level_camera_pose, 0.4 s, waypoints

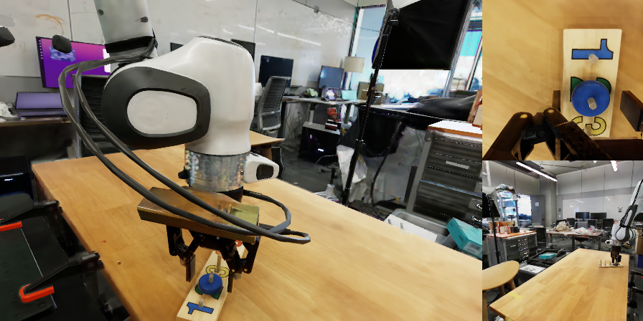R -23 315 360, 0 100 0, -97 0 24, 60. Camera 340, 2 31 95, 100 -8 0
R494579340500600500403500524060

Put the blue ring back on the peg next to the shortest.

R493574340500600500403500524076
